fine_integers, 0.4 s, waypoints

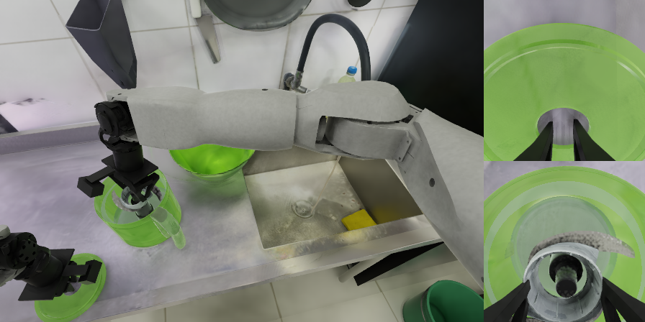R 516 236 147, -18 19 -96, 71 70 1, 59. L 368 420 13, -8 0 -100, -98 17 8, 17. Base. Head -12 52. Camera 172 47 652, 60 -13 -79, -20 -98 1
51566,23596,14654,-11127,-26678,-1587,5904,36835,41964,1332,19837,-23603,-812,1705,0,0,0,-2103,9068

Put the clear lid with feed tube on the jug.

51689,23673,14147,-11119,-26772,-1623,5239,36841,41964,1336,19827,-23592,-827,1609,0,0,0,-2117,9068
